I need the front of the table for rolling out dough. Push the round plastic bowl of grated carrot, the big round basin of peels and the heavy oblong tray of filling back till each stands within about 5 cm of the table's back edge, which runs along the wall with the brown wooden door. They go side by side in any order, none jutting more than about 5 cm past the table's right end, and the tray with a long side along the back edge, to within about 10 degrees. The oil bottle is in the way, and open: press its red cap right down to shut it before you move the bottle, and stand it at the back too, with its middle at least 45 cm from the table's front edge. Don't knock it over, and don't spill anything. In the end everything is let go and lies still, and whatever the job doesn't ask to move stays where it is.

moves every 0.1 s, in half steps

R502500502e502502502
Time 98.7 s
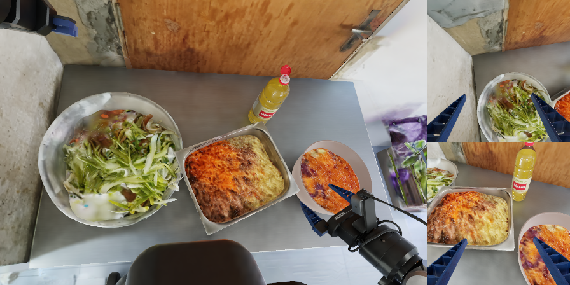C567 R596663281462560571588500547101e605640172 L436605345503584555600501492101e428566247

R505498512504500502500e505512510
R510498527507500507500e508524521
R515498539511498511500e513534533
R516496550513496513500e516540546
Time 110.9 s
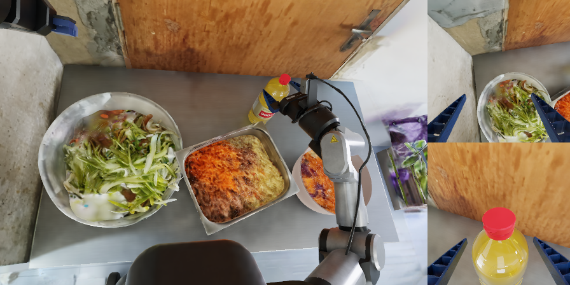C567 R580670370460537584590500543101e609653246 L436605345503584555600501492101e428566247

R500526500500506500500
R498524498
R498518498498502500500
R500516500498502502493
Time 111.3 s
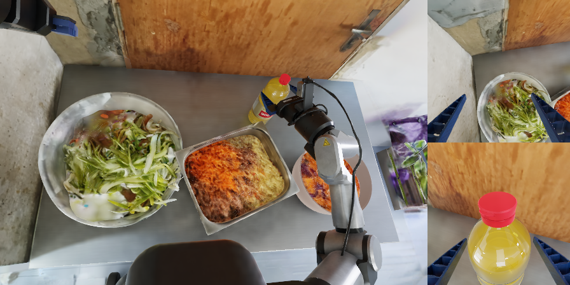C567 R580675370463538585591500540099e608655245 L436605345503584555600501492101e428566247

R498514500500502500493
R500518500
R498516500
R498512500
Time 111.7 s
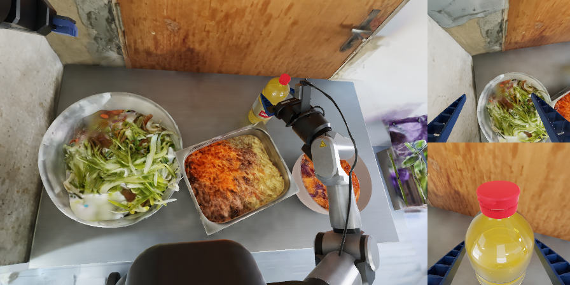C567 R580677370463538585592500540094e607656245 L436605345503584555600501492101e428566247

R500506500500500502483
R500502500500500502483
R502500500500500500492
hold
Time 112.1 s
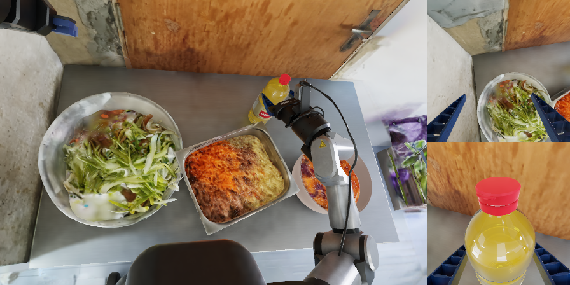C567 R580678370463538585592500540080e607656245 L436605345503584555600501492101e428566247

hold
hold
R500500500500500500482
R500500500500500500482
R500500500500500500484
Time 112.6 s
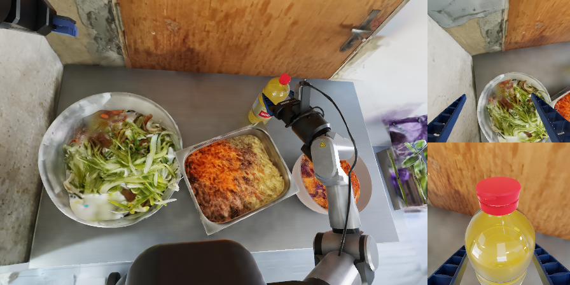C567 R580678370463538585592500540077e607656245 L436605345503584555600501492101e428566247

R500500500500500500485
R500500500500500500486
R500500500500500500487
hold
R500490500
R500478500
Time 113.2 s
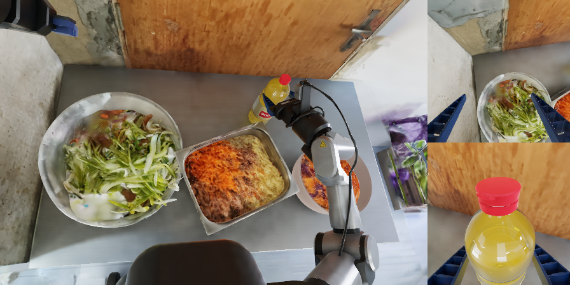C567 R580678370463539584592500540075e607656245 L436605345503584555600501492101e428566247

R498468500
R498458504
R497462508506500501490
R497468508506500501490
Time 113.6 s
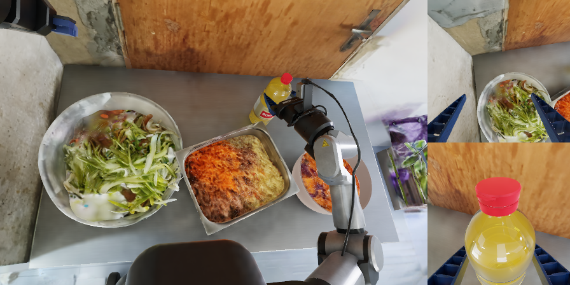C567 R580676369463540584592501540075e608654245 L436605345503584555600501492101e428566247

R497474508506500501490
R497474508506500501490
R497474508506500501490
R497474508506500501490
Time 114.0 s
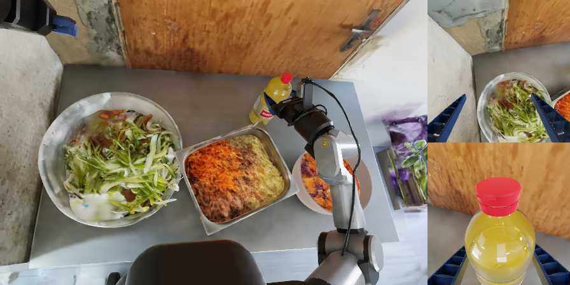C567 R580675370463540584592500540075e609654245 L436605345503584555600501492101e428566247

R497480506
R500490504
R500496502
hold
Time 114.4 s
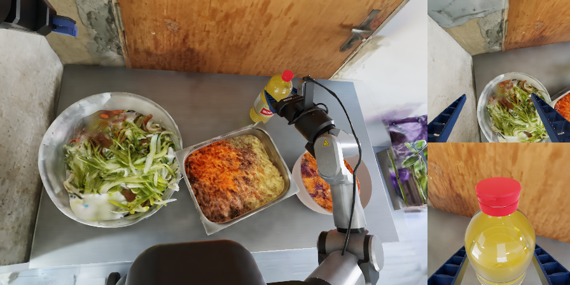C567 R580673370463538585592500540075e609654245 L436605345503584555600501492101e428566247

hold
hold
R509500507500504502490
R519500516500508502490
R523502518500510500490
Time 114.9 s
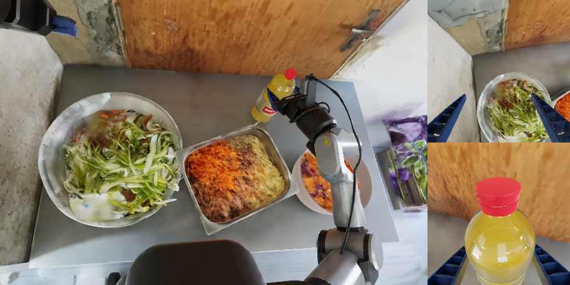C567 R583673372467538586593500536075e608654246 L436605345503584555600501492101e428566247

R521502518500510500490
R519504516500508500490
R519504516500508500490
R521504516500508500490
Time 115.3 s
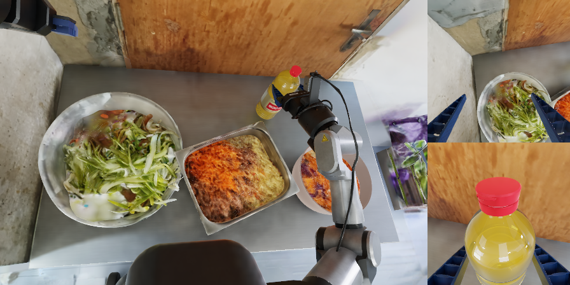C567 R588673376472538588595500530075e607653248 L436605345503584555600501492101e428566247

R521504518500508500490
R521504518500510500490
R519504518500510500490
R517504516500508500490
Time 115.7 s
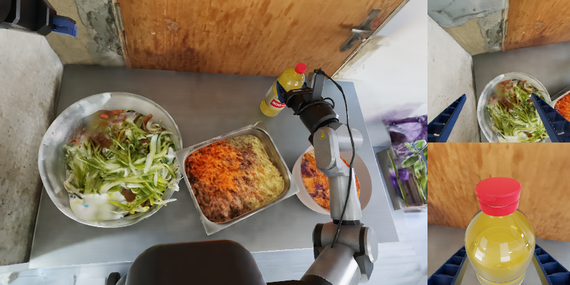C567 R592673379479537590597500523075e606653250 L436605345503584555600501492101e428566247

R519504518500508500490
R521504518500508500490
R521502518500510500490
R519502518500510500490
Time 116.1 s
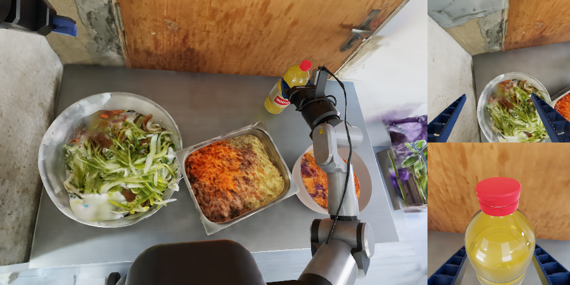C567 R597673383485537592599500516075e604653253 L436605345503584555600501492101e428566247

R517502517500508500490
R519502518500508500490
R519502518500508500490
R519502518500508500490
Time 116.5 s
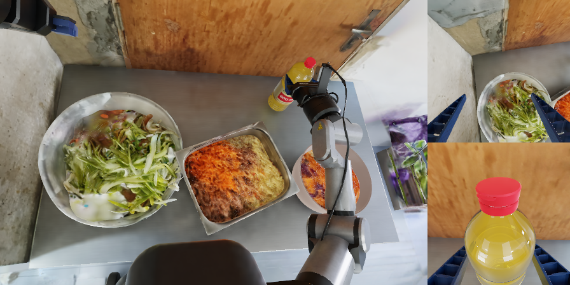C567 R602674386491537592600500509075e602653256 L436605345503584555600501492101e428566247

R519502518498508500490
R519502518500510500490
R519502518500510500490
R519504518500508500490
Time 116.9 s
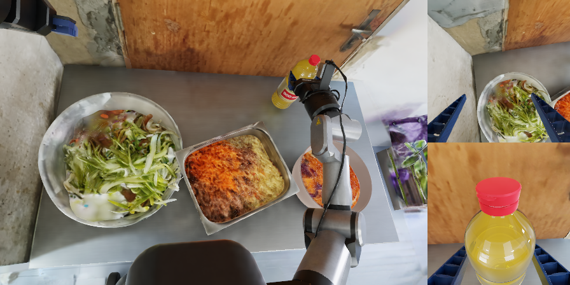C567 R607674390498537593600501502075e599652260 L436605345503584555600501492101e428566247

R519500518500508500490
R517500517500508500490
R511510515500506500490
R509520511500504498490
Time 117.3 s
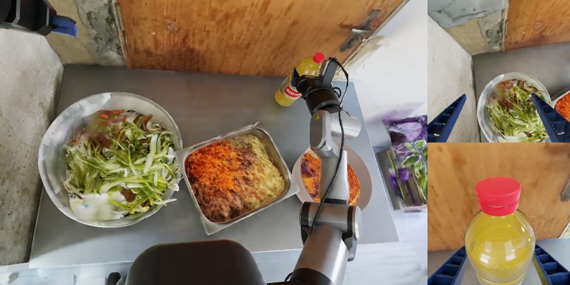C567 R611675393503537593600501497075e597651263 L436605345503584555600501492101e428566247

R503522506
R500516502
R496510502
R496506502500500500514
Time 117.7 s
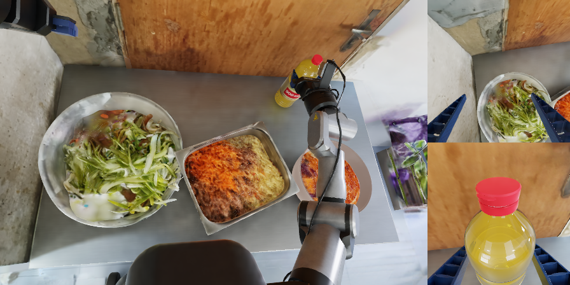C567 R612677393504537593600501496077e596651264 L436605345503584555600501492101e428566247

R496504502498500500506
R496506500
R501522494
R501524492
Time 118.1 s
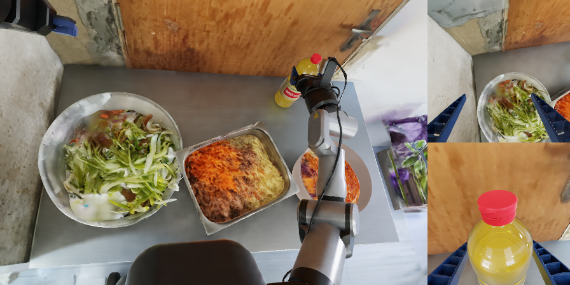C567 R611675394503535593600501496081e595650264 L436605345503584555600501492101e428566247

R501524492
R501520494
R501516494498500500519
R500514496498500500520
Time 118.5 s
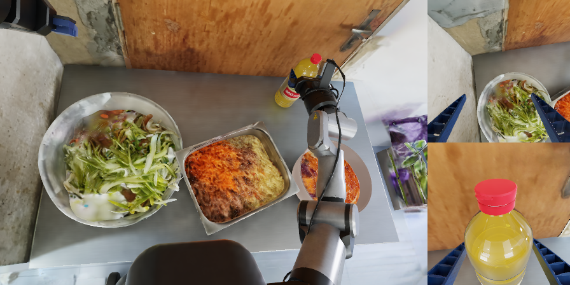C567 R611678394504537593600501496094e595651264 L436605345503584555600501492101e428566247

R498504500500500500511
R498496502
R498496502
R498496502
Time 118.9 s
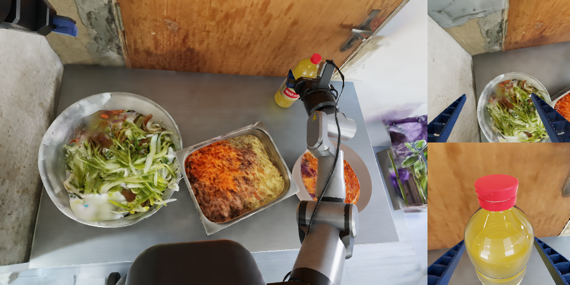C567 R611678393504537593600501496100e596651263 L436605345503584555600501492101e428566247

hold
R498466474492500501500
R499434448484500501500
R505414438484500497500
R504420436482500498500
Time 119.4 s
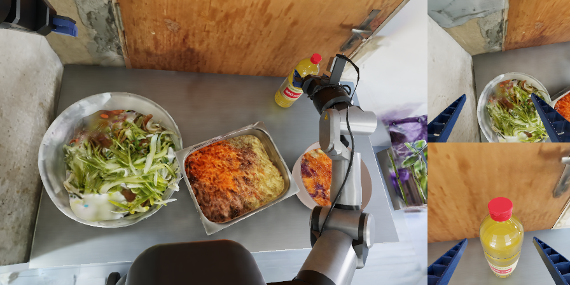C567 R610666383503548588600502496100e603648259 L436605345503584555600501492101e428566247

R505452462490500497500
R505482490
R502508496
R502506498
